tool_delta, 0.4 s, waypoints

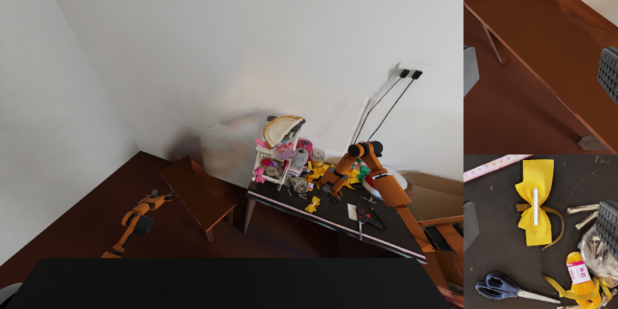R 458 729 423, -1 100 0, -71 -1 70, 71. L -397 821 491, -1 68 73, 100 1 0, 73. Base. Camera 863, 0 71 71, 100 0 0

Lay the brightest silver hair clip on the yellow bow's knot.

done
